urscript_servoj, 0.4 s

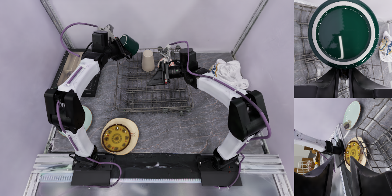R joints 24 101 74 1 -60 38, 321 19 243, 4 98 -21, 48 -20 -86, 29. L joints -11 105 92 -15 15 -31, 512 143 243, 78 -42 -46, -11 -82 56, 13. Camera -109 15 853, 49 3 -87, 1 -100 -3
servoj([0.4195, 1.7576, 1.2891, 0.0116, -1.0465, 0.6581]) # right
rq_move(167) # right
servoj([-0.1913, 1.8363, 1.6048, -0.2626, 0.2661, -0.5351]) # left
rq_move(215) # left

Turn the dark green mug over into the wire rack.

servoj([0.5093, 1.7176, 1.2139, -0.0483, -0.9760, 0.2615]) # right
rq_move(181) # right
servoj([-0.2099, 2.0750, 1.9297, -0.5822, 0.0719, -0.2625]) # left
rq_move(255) # left
